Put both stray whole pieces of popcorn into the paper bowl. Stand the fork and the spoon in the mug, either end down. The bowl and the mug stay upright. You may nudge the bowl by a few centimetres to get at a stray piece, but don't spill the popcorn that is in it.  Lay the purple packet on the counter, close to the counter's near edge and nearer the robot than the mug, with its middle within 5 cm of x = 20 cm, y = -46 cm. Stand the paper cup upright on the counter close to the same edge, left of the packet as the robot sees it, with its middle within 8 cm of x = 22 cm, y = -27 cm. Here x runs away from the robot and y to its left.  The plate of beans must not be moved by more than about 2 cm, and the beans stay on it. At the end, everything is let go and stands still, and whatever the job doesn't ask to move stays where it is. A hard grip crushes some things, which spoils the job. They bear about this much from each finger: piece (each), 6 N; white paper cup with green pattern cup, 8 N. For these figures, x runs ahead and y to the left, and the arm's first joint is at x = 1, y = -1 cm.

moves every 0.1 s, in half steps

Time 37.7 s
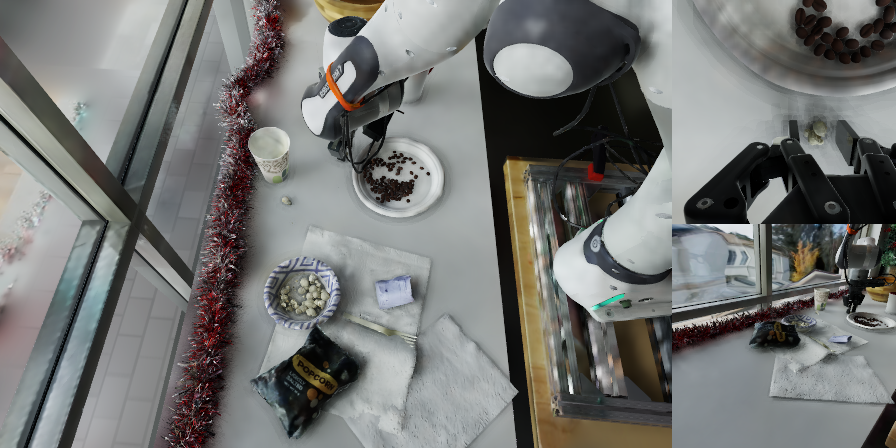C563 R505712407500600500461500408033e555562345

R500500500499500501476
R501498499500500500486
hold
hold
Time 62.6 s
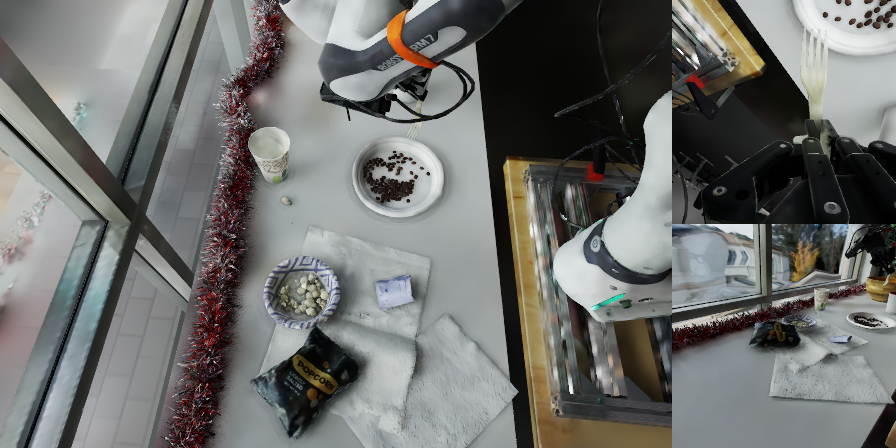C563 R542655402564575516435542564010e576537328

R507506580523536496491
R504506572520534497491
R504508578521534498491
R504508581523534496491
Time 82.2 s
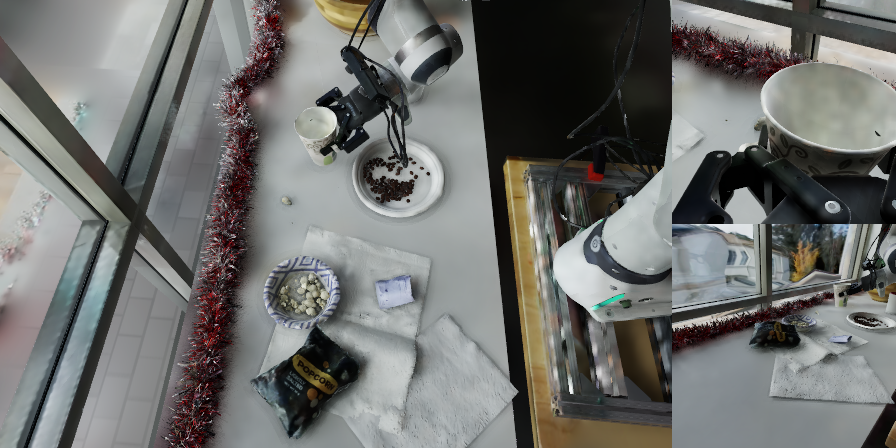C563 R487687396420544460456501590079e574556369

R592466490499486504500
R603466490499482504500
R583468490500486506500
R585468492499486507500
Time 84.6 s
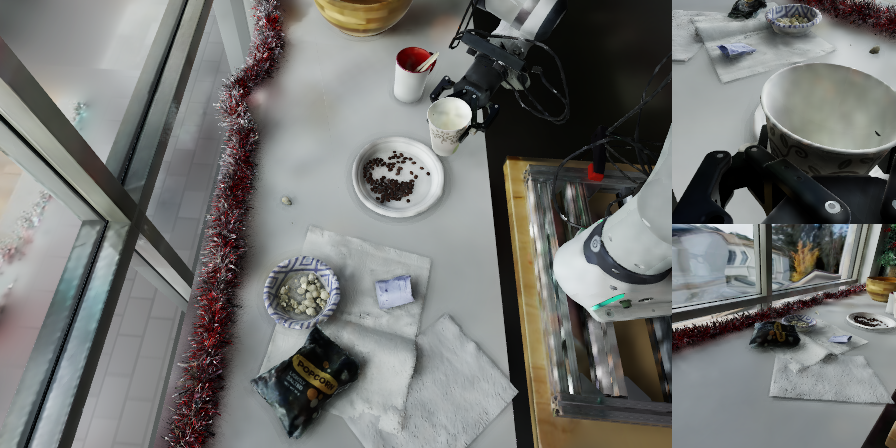C563 R557686401443545432424503565080e592555381

R574512503499484510500
R582516503499482510500
R578526505498482511500
R568534504498486511500
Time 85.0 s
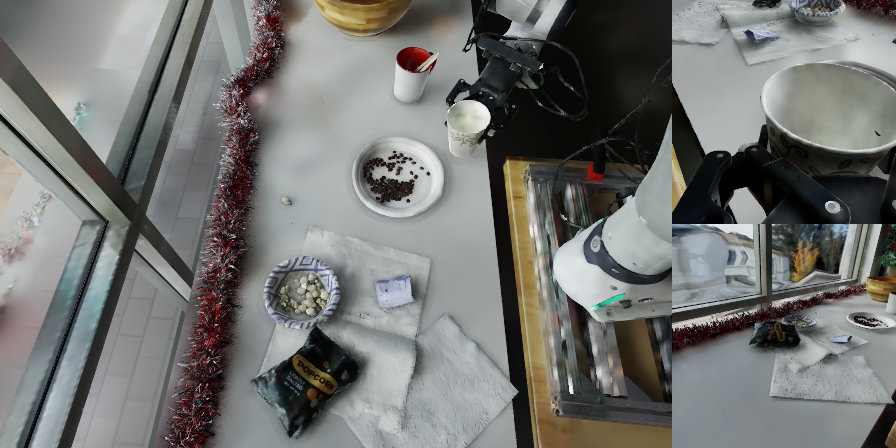C563 R570690402448546428420504559080e593560385

R545528501498488511500
R528530499498492511500
R516528498498492511500
R511526497498494511500
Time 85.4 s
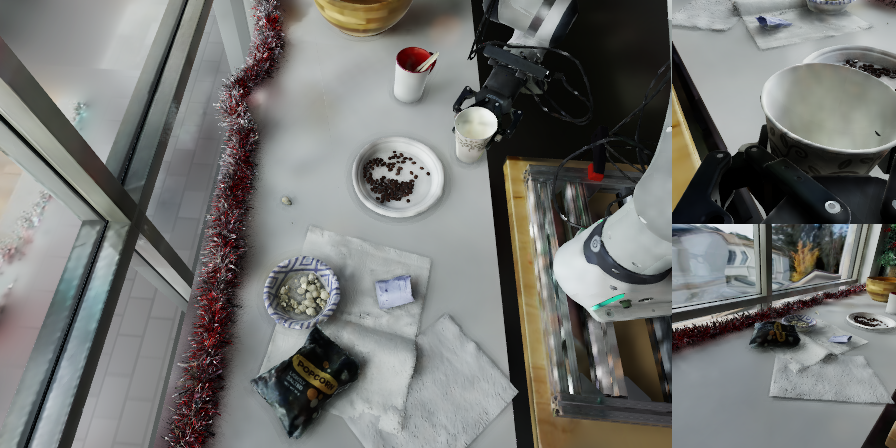C563 R574696402451545426418504557080e593565389

R508516497498494511500
R506514497499496513500
R503512497499498513500
R500510497499498513500
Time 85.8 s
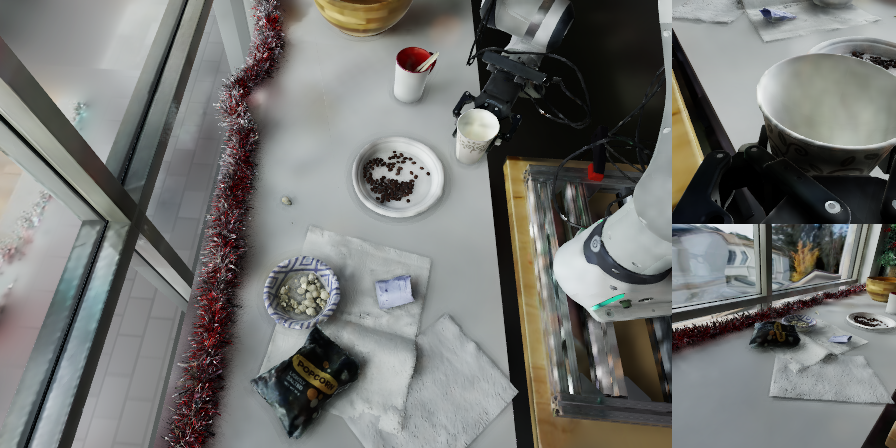C563 R576700402452545425417504556080e593568391

R497512497499498513500
R497512497499500513500
R494514497499500513500
R494508497499500513500
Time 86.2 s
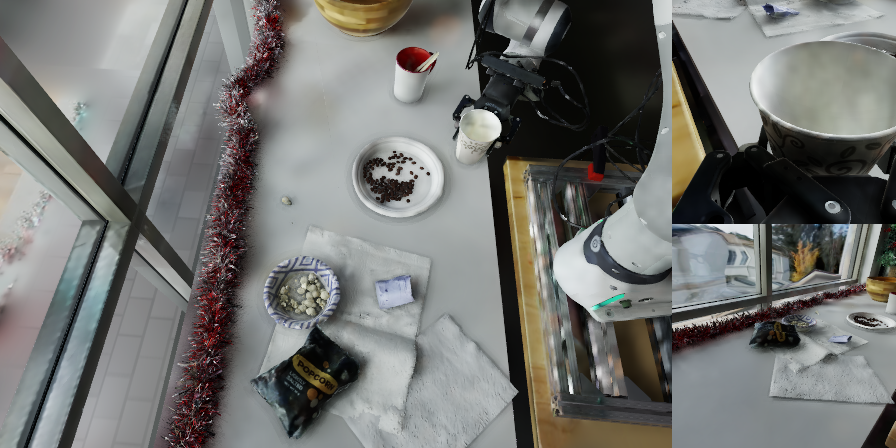C563 R576702402453545424417505555080e592570392

R493504499499500513500
R492498500500502511500
R492496500500502511500
R492494500500502511500
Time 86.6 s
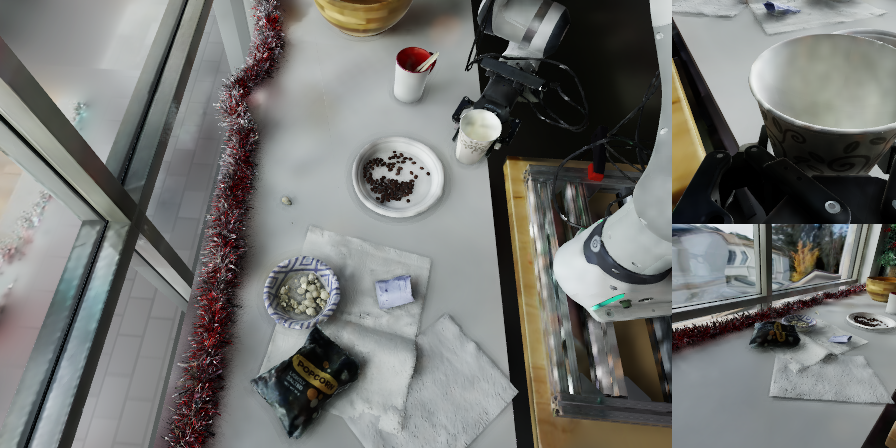C563 R576703402453545424416505555080e592571392

R492494500500502511508
R493494499500502511508
R496494499500502508507
R496494499500502506500
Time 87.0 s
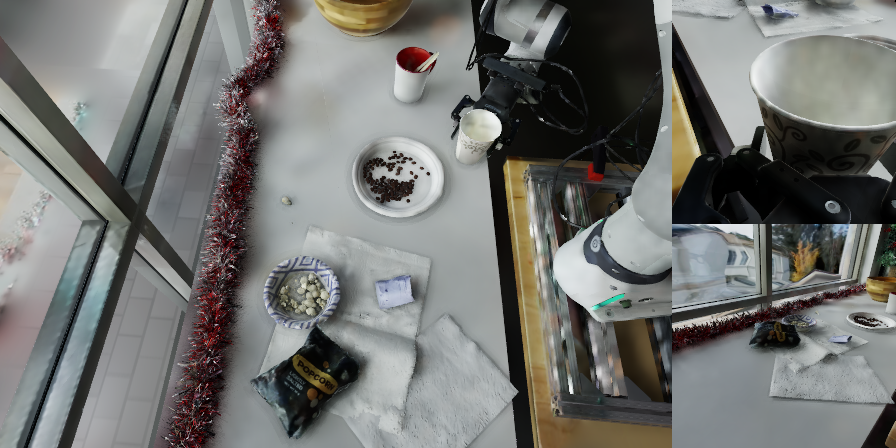C563 R576703402450543425417501555088e594571393

R496496499
R496496499
R496498499
hold
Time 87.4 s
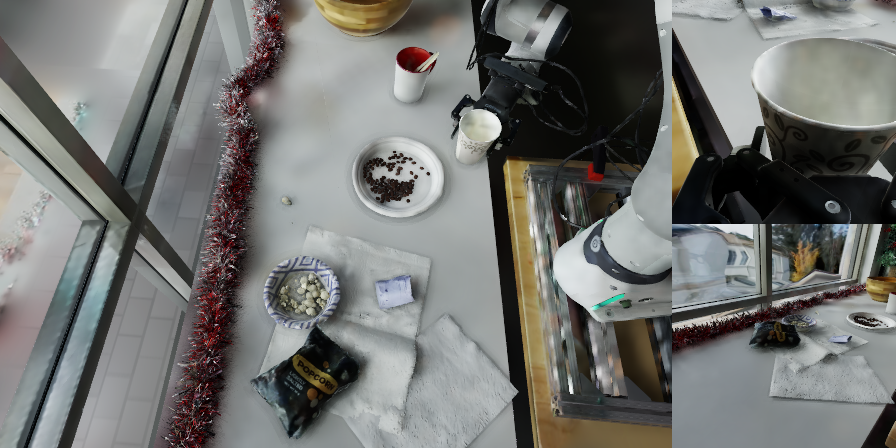C563 R575702402450542425417500556088e594571393

hold
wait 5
R518494522
R537488546
R538488547
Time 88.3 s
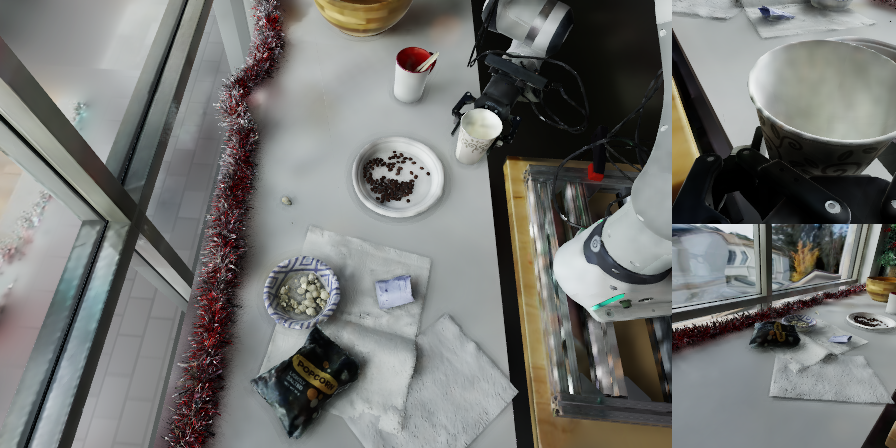C563 R576702404449543425417499556088e595571393

R551480559499498499500
R561478563499494499500
R567474569499492499500
R555484555498494496500
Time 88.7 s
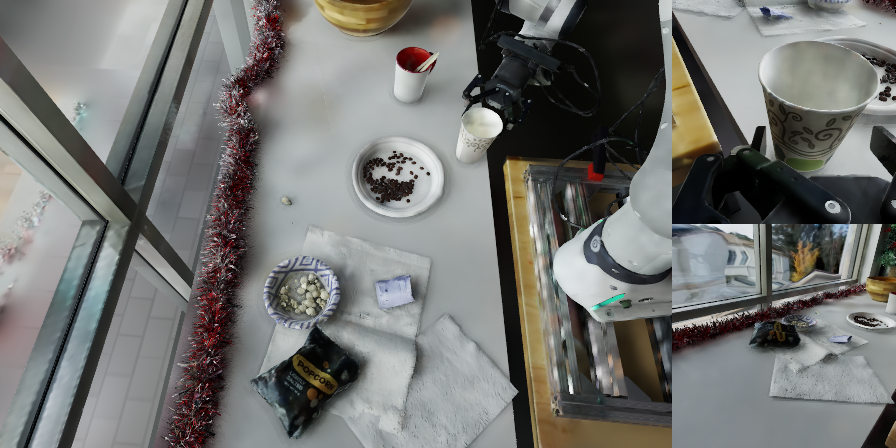C563 R582696414449544426417496556088e598571394

R534448534506486497460
R515412514511478497460
R496372499518470498460
R483342492525468499466
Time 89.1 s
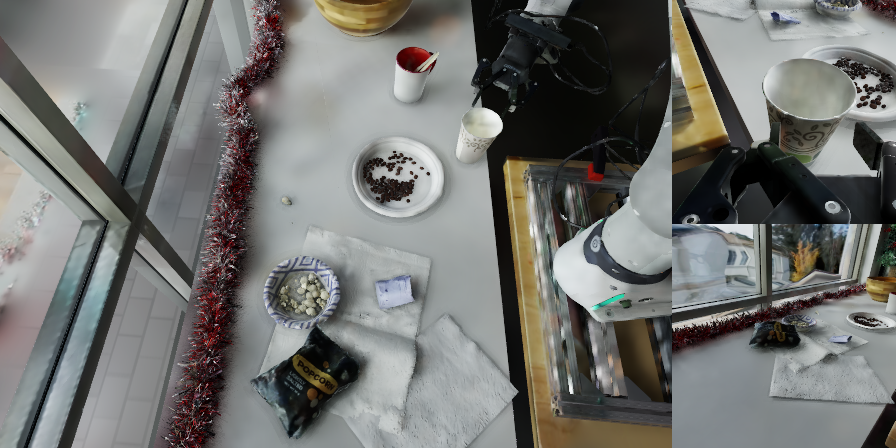C563 R584686418455547424413493548060e599565391

R471330478531466499476
R466330466533466500485
R448350451534464502494
R430372443537464502500
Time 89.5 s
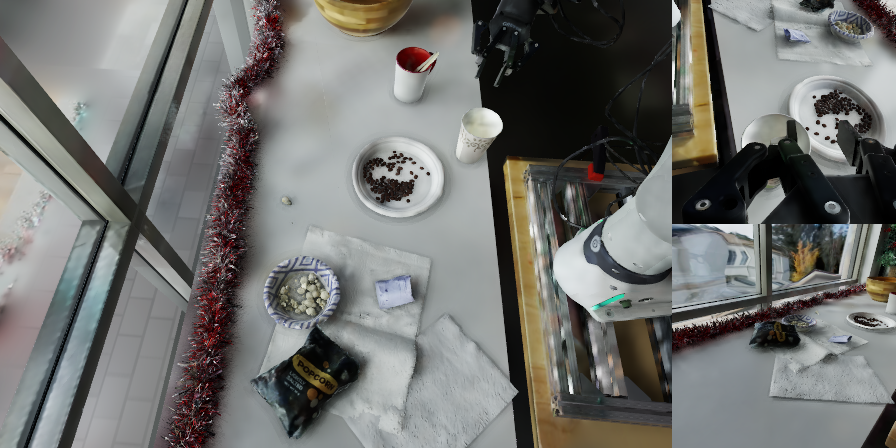C563 R575661417467558425406485530040e598547376

R423416441534470499500
R422450443530474498500
R426474447527478498500
R452492460520484497500
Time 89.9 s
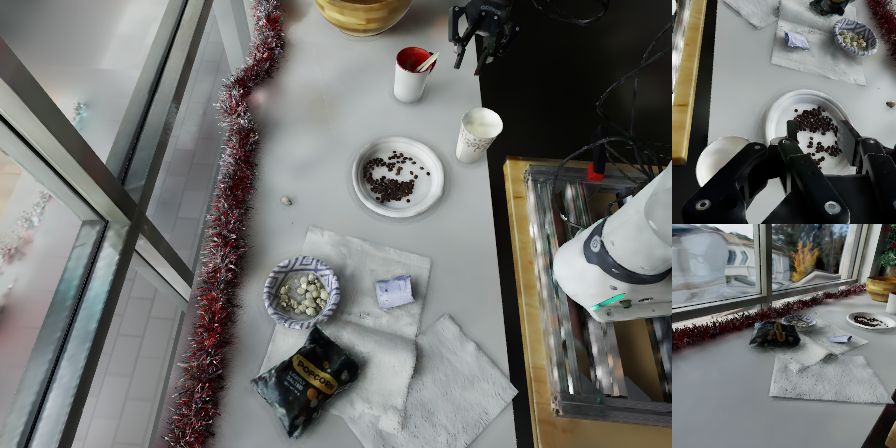C563 R561651410475567430403479514040e599537362

R452502466518486495500
R447506469518486495500
R434508468521486495500
R447506472518488495500
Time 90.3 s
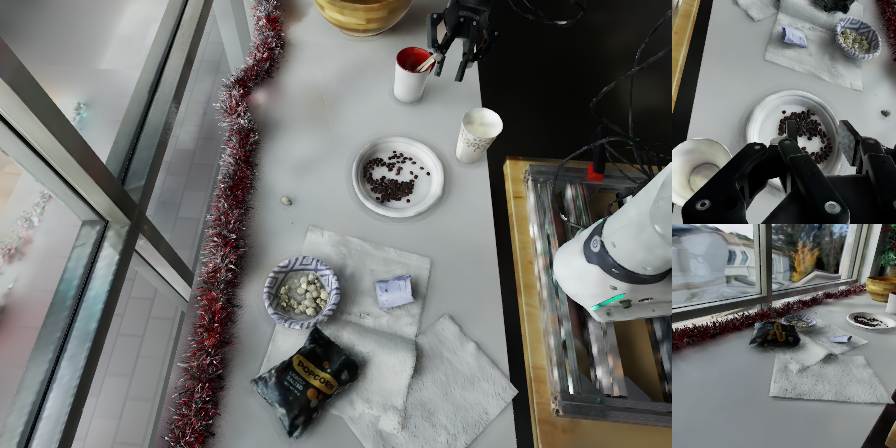C563 R553650406479571432403477506040e598535357

R443504471520488497500
R440504471520486497500
R431504471523486496500
R446504476518488495500
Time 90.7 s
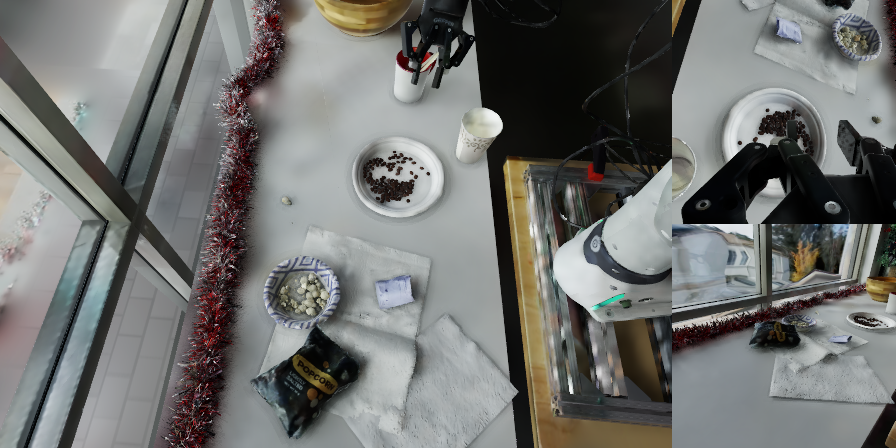C563 R541651401483575436403476497040e597534354

R441504475520488497500
R440504476520488497500
R431504474523486496500
R446504479520488497500
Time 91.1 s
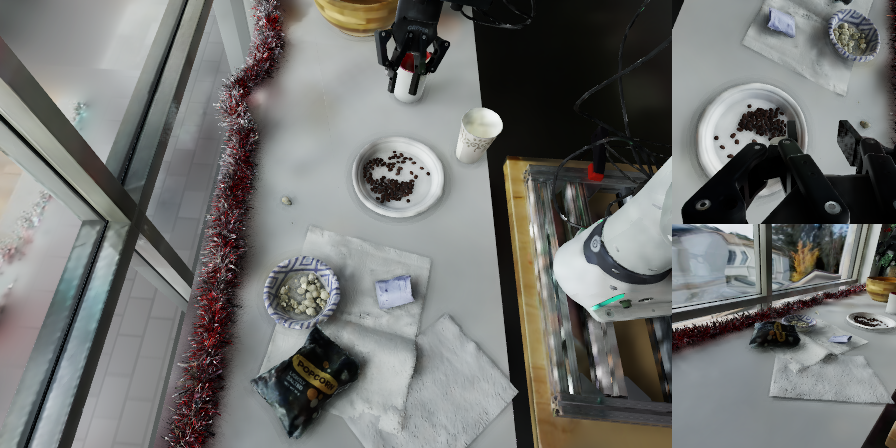C563 R529651395487580442404476487040e595533350

R441504478520488497500
R436504481521486498500
R427504481523484496500
R439502486520488497500
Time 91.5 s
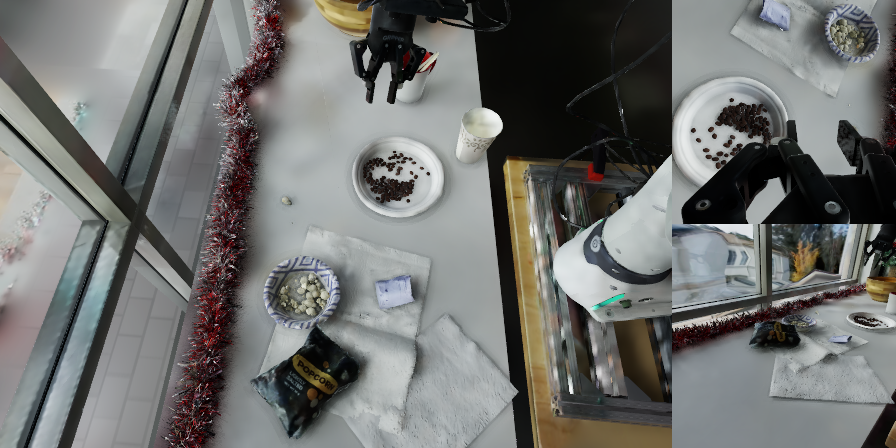C563 R520651391490584446405476480040e593533348

R433500486520488497500
R428502489521486498500
R418504488523484499500
R432508494518488498500
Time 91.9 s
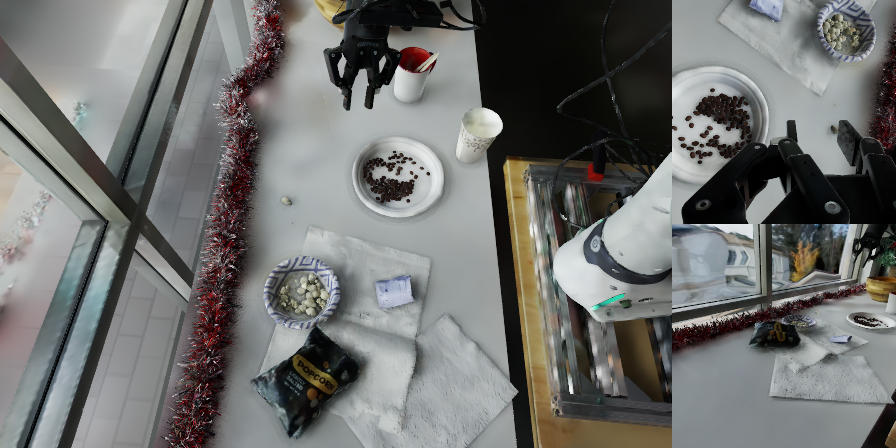C563 R510650386493587452407476471040e591533345

R425514492520488497500
R421520494520486497500
R411522493524484498500
R423520497520486497500
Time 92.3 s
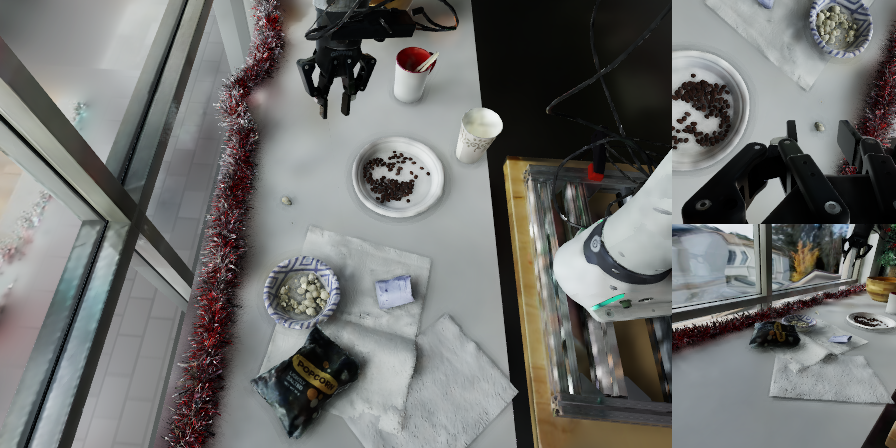C563 R498650381496591459410478461040e586535344

R423532494521484498500
R422544495523484499500
R415554494525482499500
R429548499521484498500
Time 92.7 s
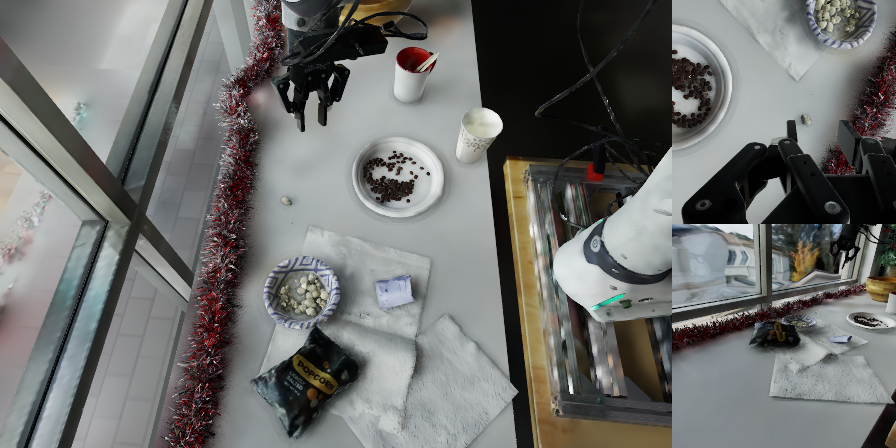C563 R488654378498594467414481452040e581537343

R435562499523484499500
R439572503523482499500
R441586505524482501500
R451574506521484501500
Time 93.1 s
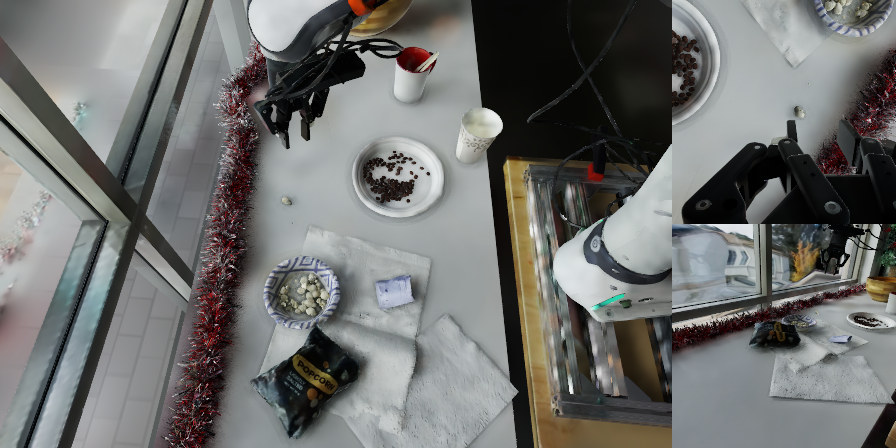C563 R481663375500597476419486443040e574541343

R456582506521484501500
R462586508520484502500
R464596510523482502500
R469582509518484501500
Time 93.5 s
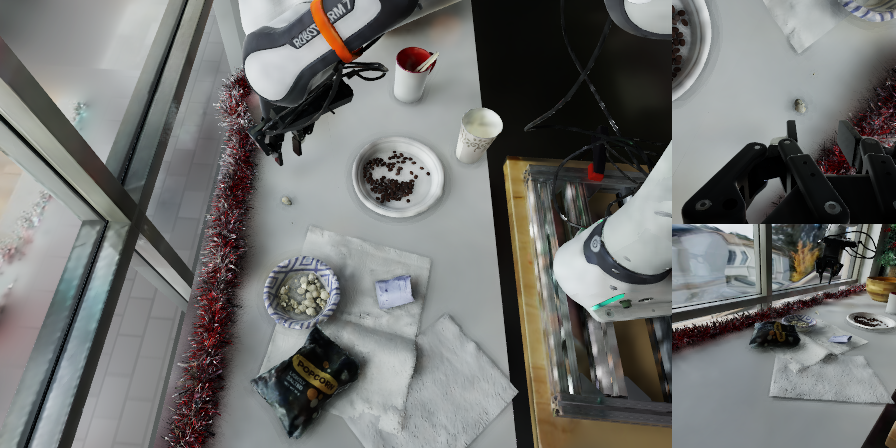C563 R477674374501599484423490437040e568546342

R471586508518482501500
R471586508517482502500
R471584511519482504500
R472578509516482504500
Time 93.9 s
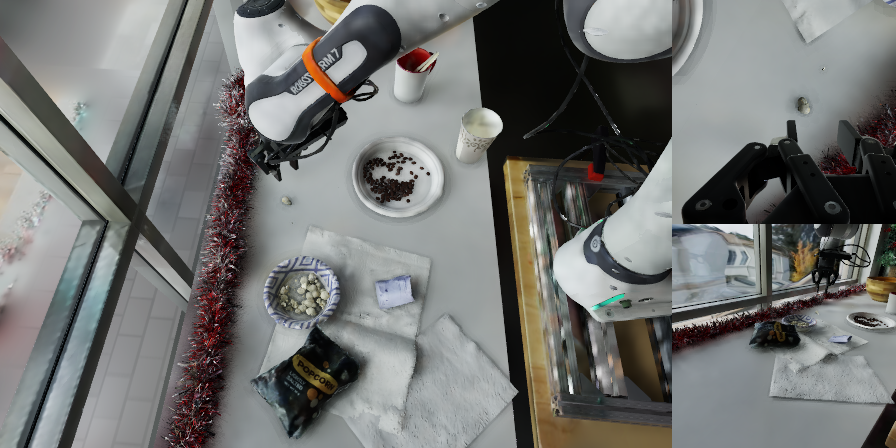C563 R474686374501600490427494431040e563551341

R476560511513486501500
R478550512511486502500
R478540512511488502500
R479538513511488502500
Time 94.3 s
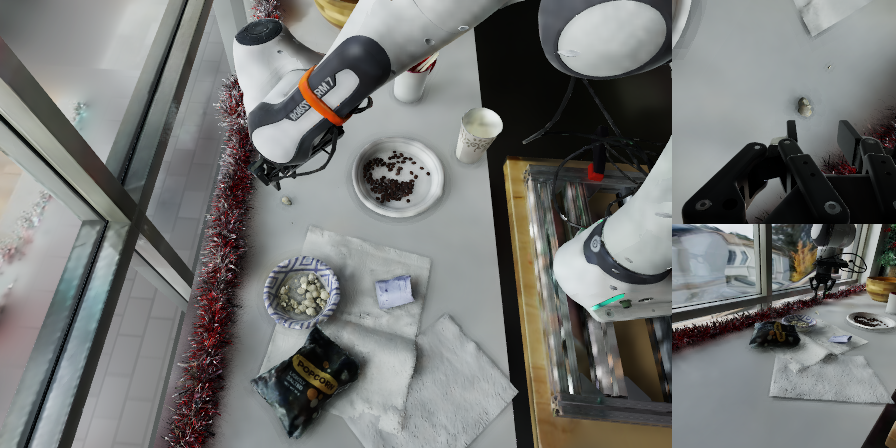C563 R473692373501600494430496428040e559555341

R481534512510488501500
R483534512510490501500
R483532515510490501500
R483530515510490501500
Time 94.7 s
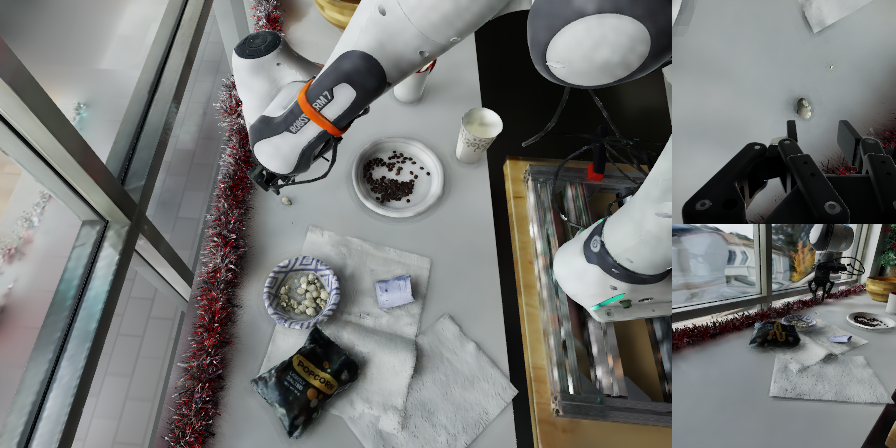C563 R472696373501600496432497427040e557557341

R485530513510490501500
R485526513507492501500
R486520515507492501500
R488516516507494501500
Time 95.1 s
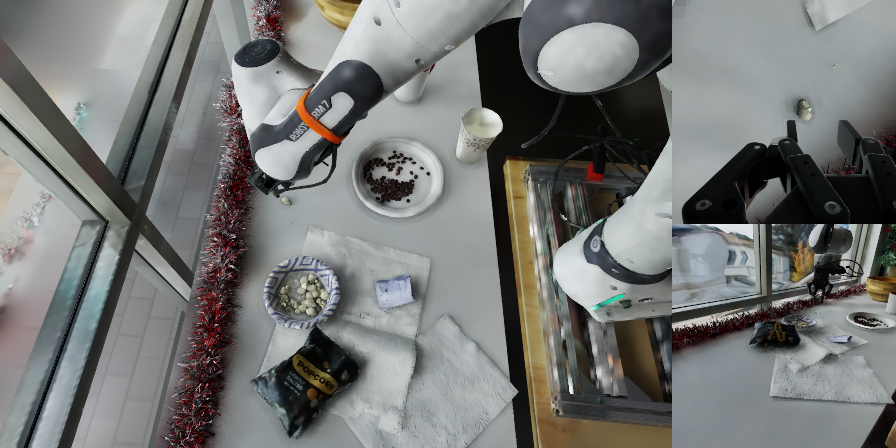C563 R472698373500600497433498426040e556558341

R488512516507494501500
R489510514507494501500
R490510513506494500500
R490510510504494501500
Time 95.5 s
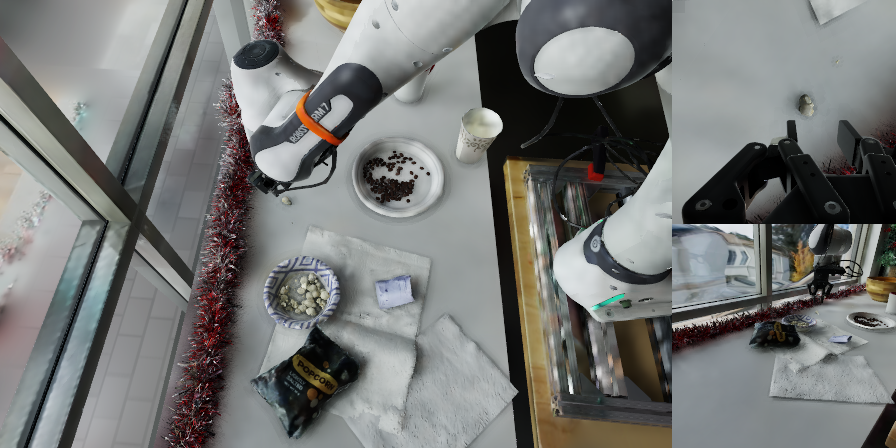C563 R471698374500600499434499425040e556559340

R493508507
R496506504
hold
hold
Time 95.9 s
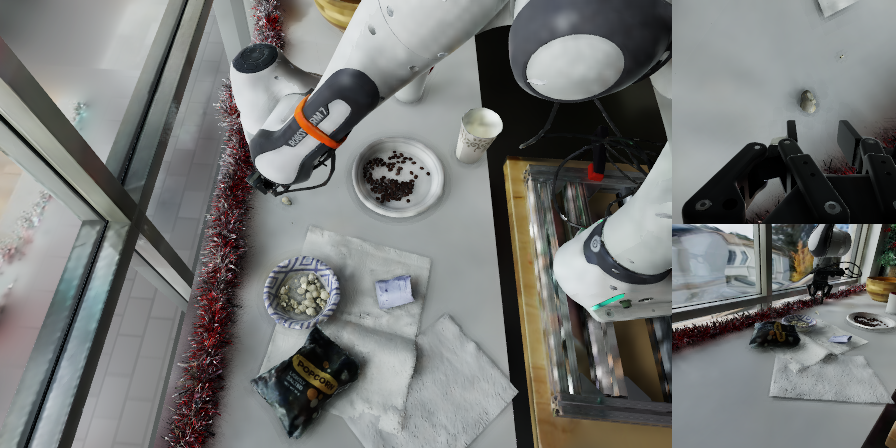C563 R470700375500600500435500424040e555560340

R501496499
R501496499
R501496499
R503496500
R503496500
R504496498
R503496497
R503496497
R503496497
R503496497
R503496497
R503498497
R504498498
R504498498
R504500498
R508510494499512499500
R515522490499524499500
R518538487499534499500
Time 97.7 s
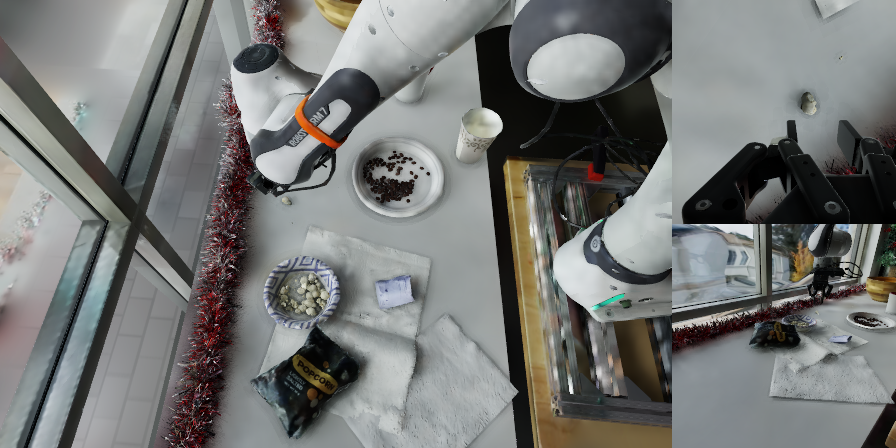C563 R470700374500600500433500425040e555560340

R517552485500538500500
R507560490501530501500
R501568496501522501500
R496562499501514501500
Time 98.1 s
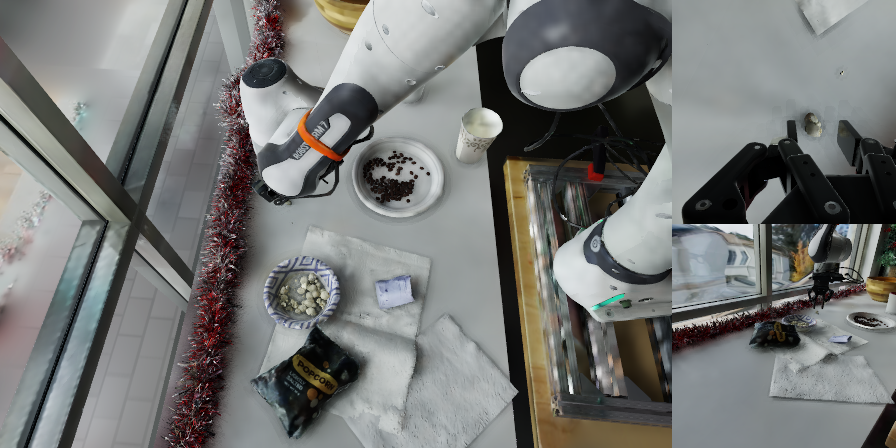C563 R474706372501600499424500435040e553562340

R492552503501510501500
R487536505501508501500
R483524503501508501500
R480516503501508501500
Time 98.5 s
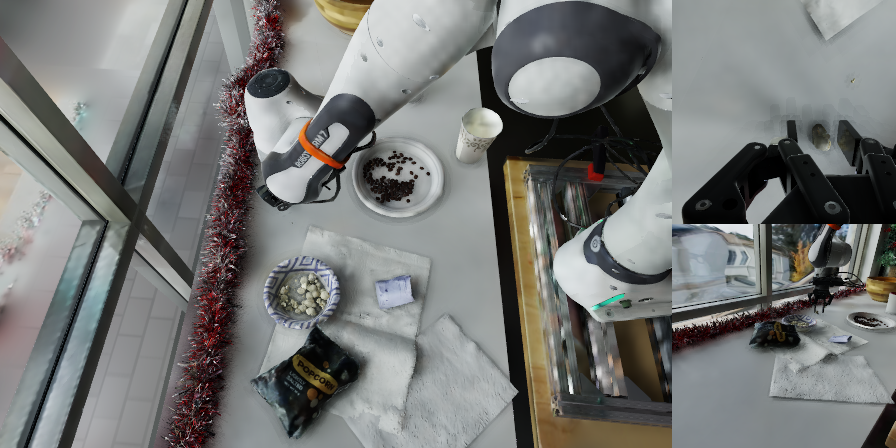C563 R475710372501600499424501435040e552564340

R480514503502508504500
R480514503500508503500
R483516503501508501500
R486516503501506501470
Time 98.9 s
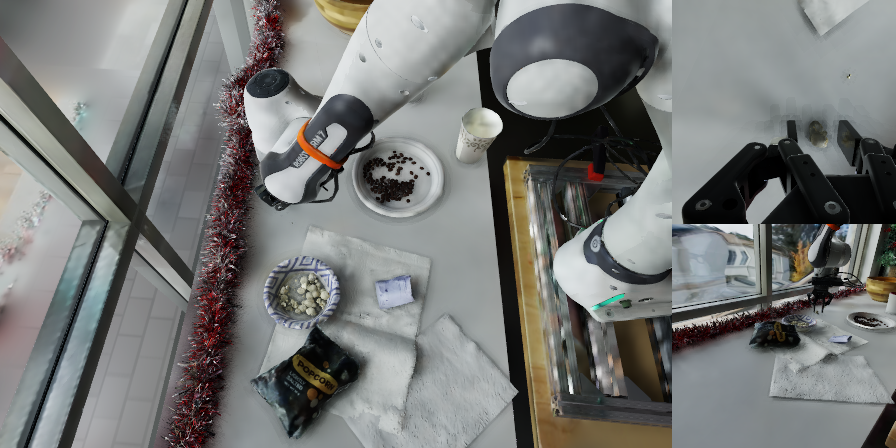C563 R474710372501600499422500437039e552565340

R489514503501504501470
R493510502501502501473
R496504502500500500483
R499498501500500500493
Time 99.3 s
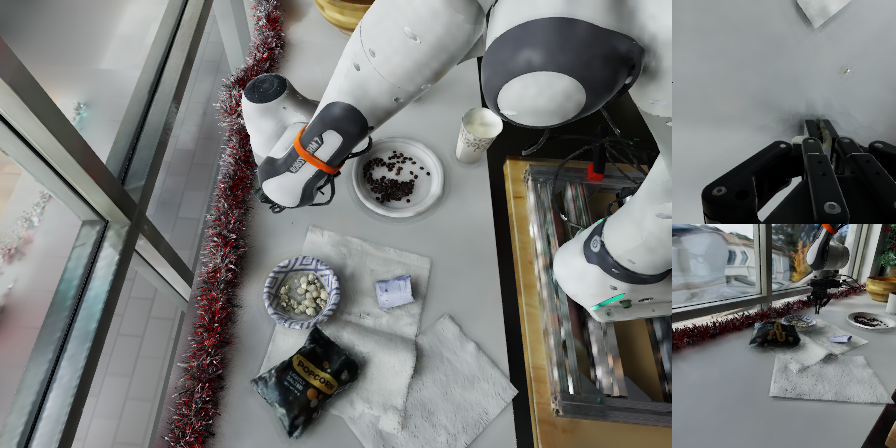C563 R472712372500600500421500438010e550567339

R501496501
R504496501
R504496498
R504496498
R504498498
R504498498
R504498498
R500472503
R496448507
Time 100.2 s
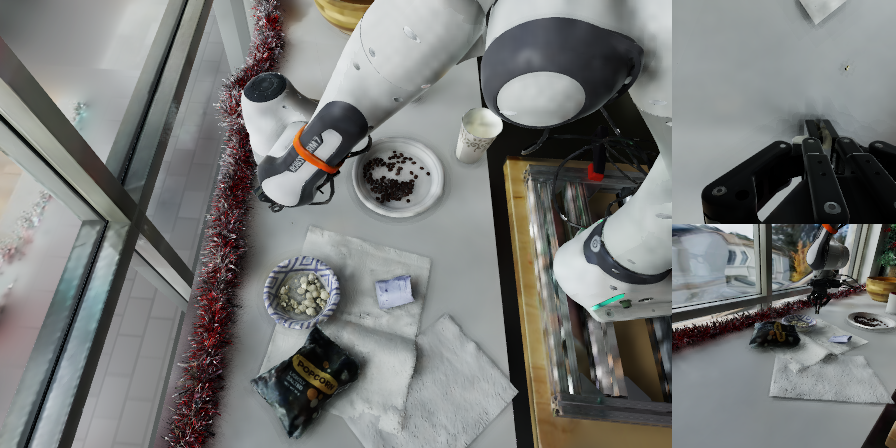C563 R472712373500600500421500438010e551566339

R493422510
R492406514
R496424510
R502450504
